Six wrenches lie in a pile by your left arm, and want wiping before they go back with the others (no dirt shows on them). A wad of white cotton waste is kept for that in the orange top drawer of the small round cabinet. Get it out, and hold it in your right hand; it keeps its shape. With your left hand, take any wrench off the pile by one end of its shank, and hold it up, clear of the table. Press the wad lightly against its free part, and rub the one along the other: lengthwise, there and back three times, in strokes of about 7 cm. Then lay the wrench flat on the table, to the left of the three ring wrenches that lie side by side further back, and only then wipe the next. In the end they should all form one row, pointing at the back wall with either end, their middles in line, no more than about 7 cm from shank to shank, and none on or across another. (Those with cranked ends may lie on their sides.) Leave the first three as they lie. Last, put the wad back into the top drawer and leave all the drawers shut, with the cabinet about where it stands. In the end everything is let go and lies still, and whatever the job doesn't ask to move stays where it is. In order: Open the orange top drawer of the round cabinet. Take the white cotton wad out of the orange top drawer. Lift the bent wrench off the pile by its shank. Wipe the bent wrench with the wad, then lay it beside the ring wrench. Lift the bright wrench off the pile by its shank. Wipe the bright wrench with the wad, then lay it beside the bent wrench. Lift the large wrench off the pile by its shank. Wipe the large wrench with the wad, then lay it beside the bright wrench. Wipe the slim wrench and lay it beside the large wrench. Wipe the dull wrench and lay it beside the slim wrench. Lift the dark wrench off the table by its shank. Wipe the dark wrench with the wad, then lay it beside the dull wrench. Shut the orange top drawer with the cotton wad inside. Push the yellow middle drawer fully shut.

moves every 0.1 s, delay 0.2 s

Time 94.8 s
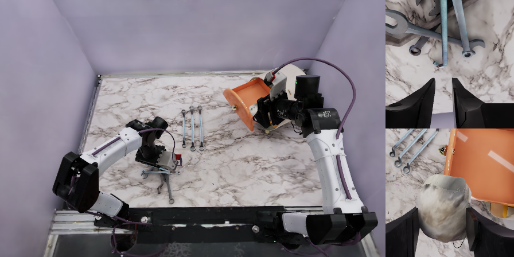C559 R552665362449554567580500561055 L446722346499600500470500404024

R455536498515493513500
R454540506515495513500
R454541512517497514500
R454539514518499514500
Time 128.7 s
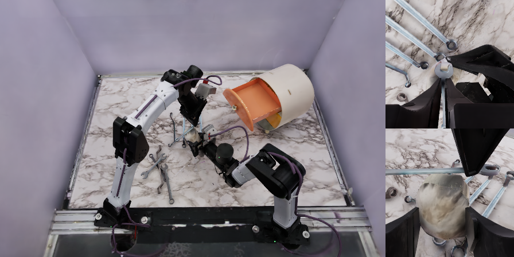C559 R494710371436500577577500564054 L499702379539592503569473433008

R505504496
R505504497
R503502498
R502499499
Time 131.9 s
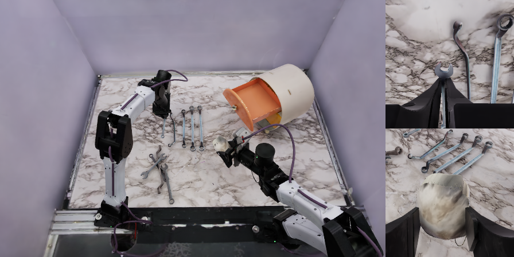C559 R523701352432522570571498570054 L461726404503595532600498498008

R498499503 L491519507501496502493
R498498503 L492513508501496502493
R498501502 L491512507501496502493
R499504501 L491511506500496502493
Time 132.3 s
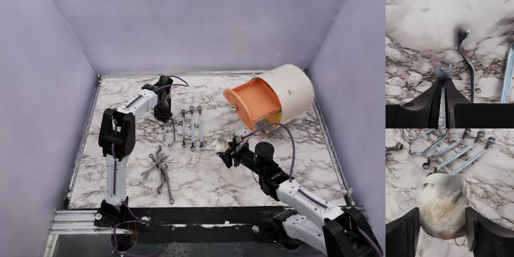C559 R523701353431522569571499571054 L461731404502595532600498499008

R500504500 L491511505500496502493
R499503500 L491511505500496502493
L491511505500496502493
L491510504500497502493
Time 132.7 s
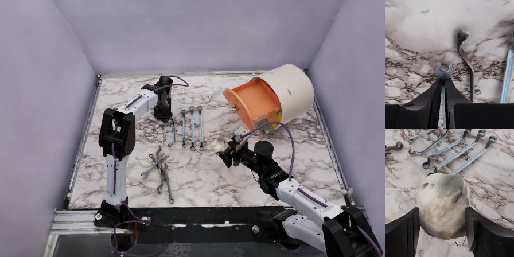C559 R523702353431524569571499571054 L461732404502595532600498499008

L493507503500498502493
R500498500 L497502501
R500498500
R500498500 L502498500
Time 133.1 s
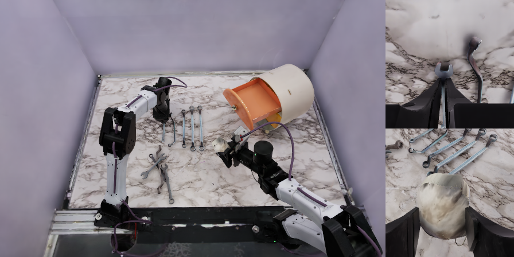C559 R523702353431525569571499571054 L458735405499595531600500502008

R500498500 L502498500
R500498500 L502498500
R500498500 L502498499
R500498500 L502498499
R500498500 L502498499
R500498500 L502498499
R500498500 L502498499
L502498499
R500498500 L501499499500500499521
R500498500 L501499500500500499521
L501499500500500500520
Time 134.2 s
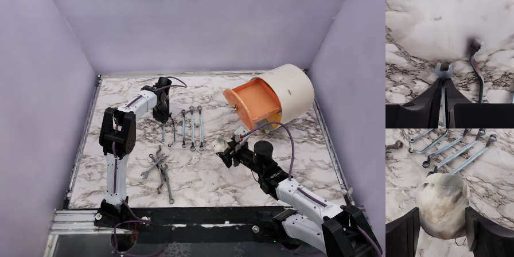C559 R523702353431525569571499571054 L458735405499595532600500503008

hold
hold
hold
hold
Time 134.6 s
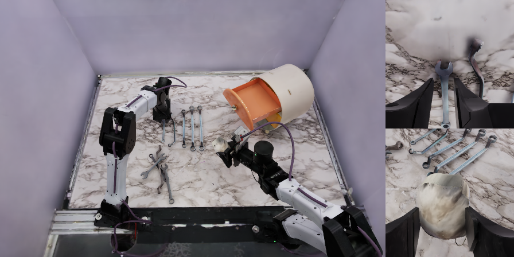C559 R523701353431524569571499571054 L458735405499595532600500503028

L500491500
L500483500
L501467495
L502451492500499499500
L505451475499498499500
L507454458498497498500
L510469435495495499500
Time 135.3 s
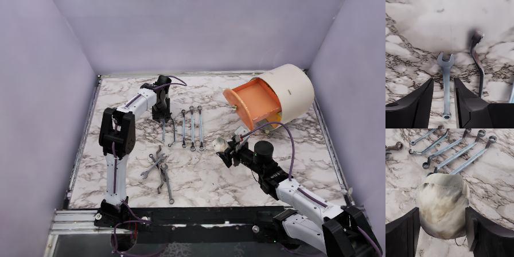C559 R523701353431524569571499571054 L458729403498596529600501504028

L509485418492494499500
L508497410490493500500
L508501411490492500500
L508499414491490499500
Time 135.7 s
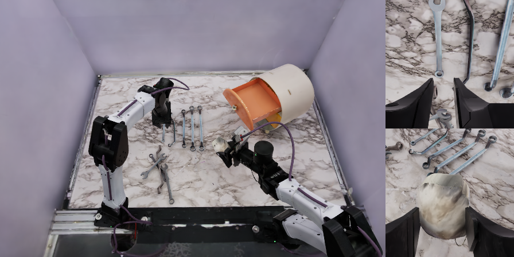C559 R523701353431524569571499571054 L462721382499597525600500506028

L509498416491490499500
L508499414491489499500
L508500413490489499500
L508502412489489498500
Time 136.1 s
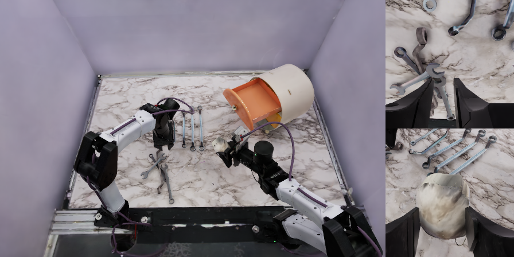C559 R523701353431524569571499571054 L466721356498598517599500511028

L507502412488488498500
L506502423489489499500
L504502433490489500500
L502502449491490501500
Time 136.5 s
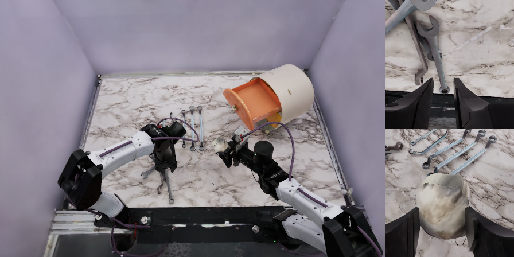C559 R523701353431524569571499571054 L470721330501599511599497516028

L499503458492490501500
L496503473493492502500
L494502482495494502500
L493502490496496503500
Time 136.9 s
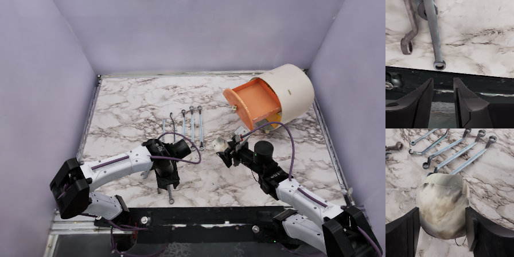C559 R523701353431524569571499571054 L472721318502600506598496522028

L492502492496498503500
L492502493496499503500
L492502493496499503500
L493502493497500503500
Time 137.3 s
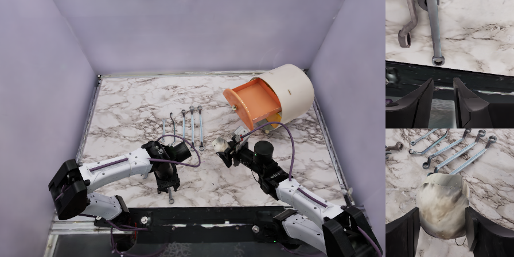C559 R523701353431524569571499571054 L472721317502600505597496524028

L495502495498500502500
L497501498
hold
hold
